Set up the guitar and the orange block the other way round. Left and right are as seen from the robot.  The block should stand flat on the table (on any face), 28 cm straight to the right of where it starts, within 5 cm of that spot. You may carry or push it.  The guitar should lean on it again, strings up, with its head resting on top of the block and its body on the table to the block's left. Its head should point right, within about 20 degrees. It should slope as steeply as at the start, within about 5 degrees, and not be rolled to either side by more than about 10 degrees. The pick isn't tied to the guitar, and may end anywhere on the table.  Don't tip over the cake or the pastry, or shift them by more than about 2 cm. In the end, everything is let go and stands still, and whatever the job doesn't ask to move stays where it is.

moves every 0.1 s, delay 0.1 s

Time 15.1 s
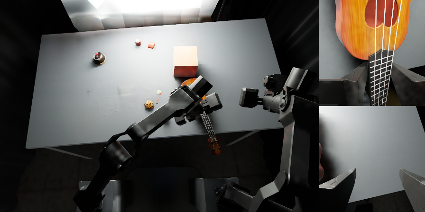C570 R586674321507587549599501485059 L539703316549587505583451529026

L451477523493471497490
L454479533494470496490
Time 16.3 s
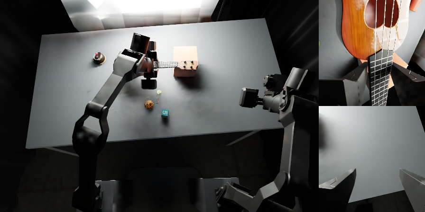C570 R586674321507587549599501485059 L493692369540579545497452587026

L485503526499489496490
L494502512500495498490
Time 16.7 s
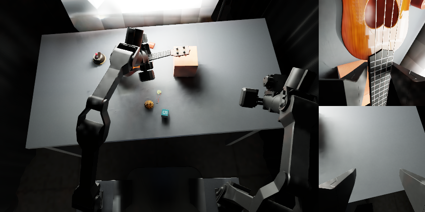C570 R586674321507587549599501485059 L488694378537579550482453587026

hold
hold
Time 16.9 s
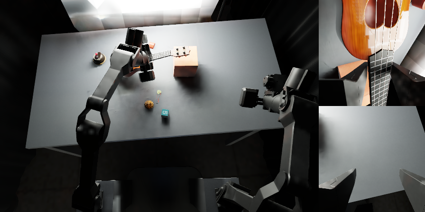C570 R586674321507587549599501485059 L488694378537579550482454587026

L501498501
hold
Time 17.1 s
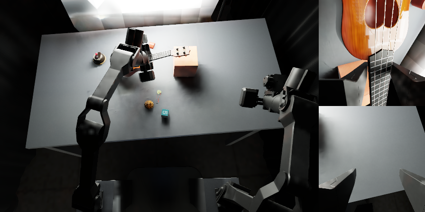C570 R586674321507587549599501485059 L488694378537579550482453587026

hold
hold
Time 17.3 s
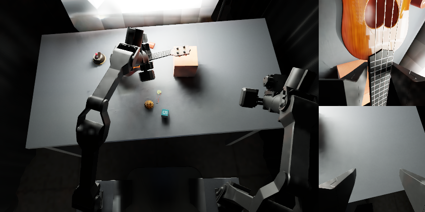C570 R586674321507587549599501485059 L488693378537578550482453586026

hold
L500502501
L500505501
L501509501499501501490
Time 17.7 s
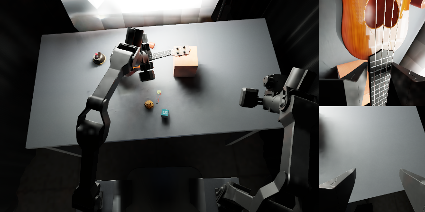C570 R586674321507587549599501485059 L488693378537578550482453586026

L501512502
L501511502499500500490
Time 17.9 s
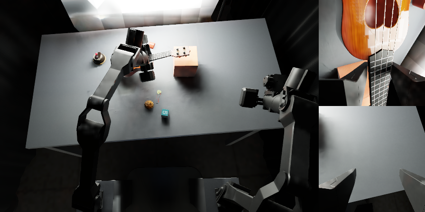C570 R586674321507587549599501485059 L488696378537579550483453587026

L500510501
L500507500
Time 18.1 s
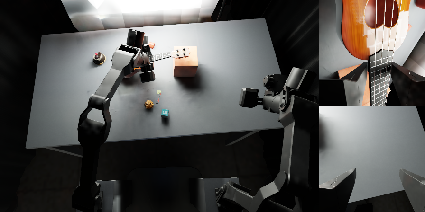C570 R586674321507587549599501485059 L488698379537579549483454587026

L501505499
L500502500
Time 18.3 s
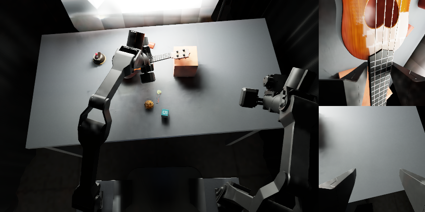C570 R586674321507587549599501485059 L488699379537579549483454587026

hold
hold
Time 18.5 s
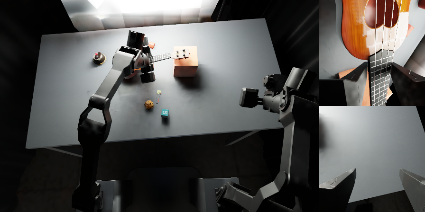C570 R586674321507587549599501485059 L488699379537579549483454587026

hold
L500501500499500500526
L500500500499500500526
L501500500500500500525
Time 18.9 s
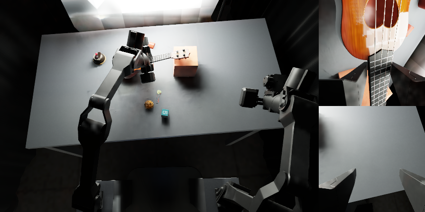C570 R586674321507587549599501485059 L488699379536579549483454587037

hold
hold
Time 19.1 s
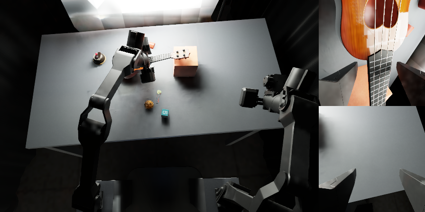C570 R586674321507587549599501485059 L488699379536579549483454587053

hold
hold
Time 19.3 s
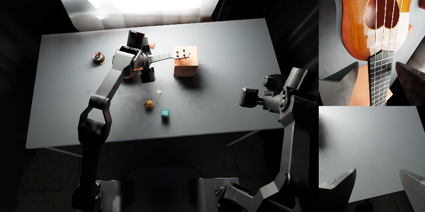C570 R586674321507587549599501485059 L488699379536579549483454587052

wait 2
L500500499
L498499499
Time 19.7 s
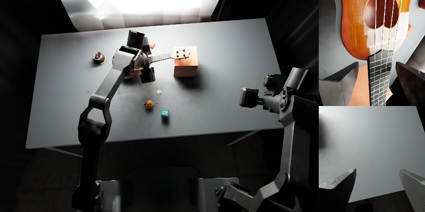C570 R586674321507587549599501485059 L488699379536579549483454587052

L496494495
L493487492
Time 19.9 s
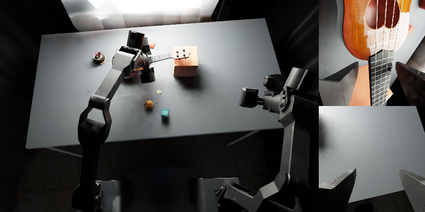C570 R586674321507587549599501485059 L488699378536579549483454587052

L487479485
L483474480500500501500
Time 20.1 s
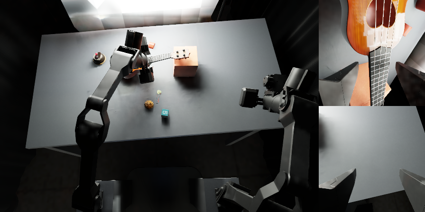C570 R586674321507587549599501485059 L486695376537579549483454587052

L473472473502501504500
L466472469503501506500
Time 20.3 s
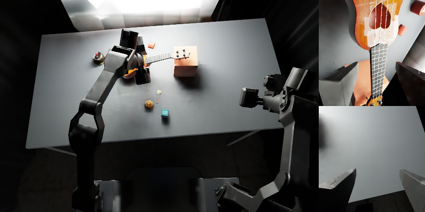C570 R586674321507587549599501485059 L482690372536579549483454587052

L459473464503500507500
L456472463504499508500
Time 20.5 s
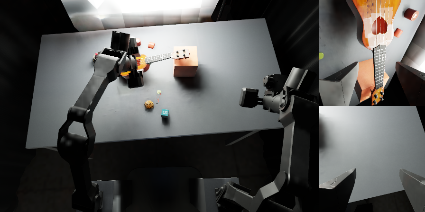C570 R586674321507587549599501485059 L475684365534580550486451586052

L453476461503499509500
L453477461503499509500
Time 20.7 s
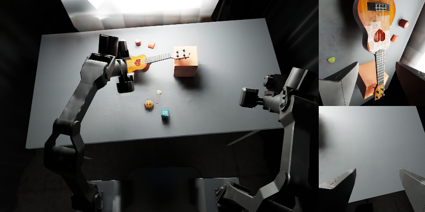C570 R586674321507587549599501485059 L466678358529580553488448585052

L452478460503498509500
L452479460503497509500
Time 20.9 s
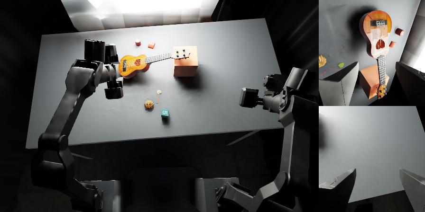C570 R586674321507587549599501485059 L457673350524580555491446584052

L454482461502497509500
L456484463502497509500
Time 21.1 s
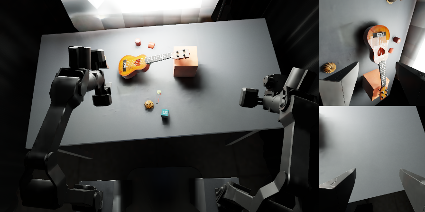C570 R586674321507587549599501485059 L447668342518580557492444582052

L468488474501497507500
L479493483501498504500
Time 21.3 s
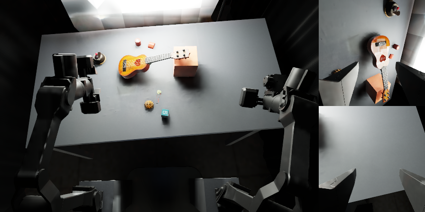C570 R586674321507587549599501485059 L439665336513580558494442581052

L491497492
L496500497
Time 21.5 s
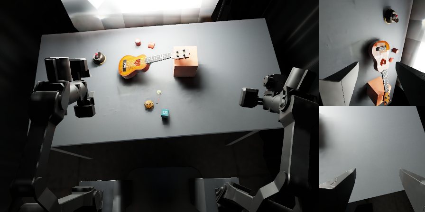C570 R586674321507587549599501485059 L435663333510580559494442581052

hold
hold
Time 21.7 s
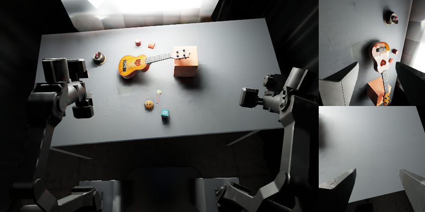C570 R586674321507587549599501485059 L435663333510580559494441581052

hold
hold
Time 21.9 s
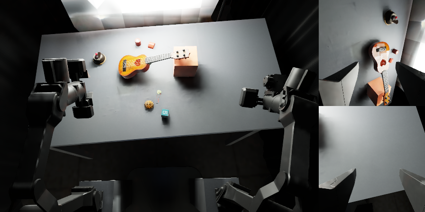C570 R586674321507587549599501485059 L435663333510580559494441581052

hold
hold
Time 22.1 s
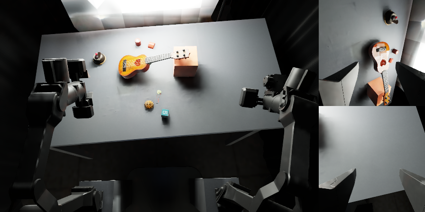C570 R586674321507587549599501485059 L435663333510580559494441581052

hold
hold
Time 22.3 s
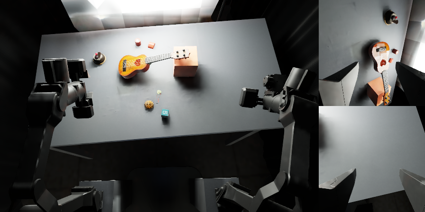C570 R586674321507587549599501485059 L435663333510580559494441581052

hold
hold
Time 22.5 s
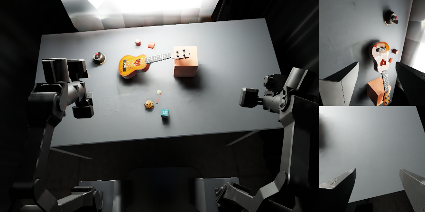C570 R586674321507587549599501485059 L435663333510580559494441581052

hold
hold
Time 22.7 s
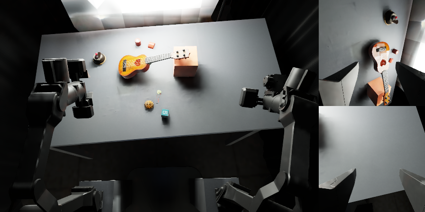C570 R586674321507587549599501485059 L435663333510580559494441581052

done
